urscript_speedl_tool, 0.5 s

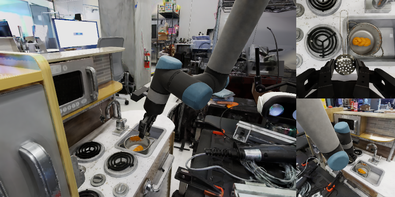R -12 357 553, -28 95 13, 43 0 90, 42. Camera 482, 0 37 93, 100 0 0

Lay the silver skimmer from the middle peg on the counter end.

speedl(in_tool([0.030, 0.340, 0.103, -0.09, 0.00, 0.31]), a=5)
rq_move(250)
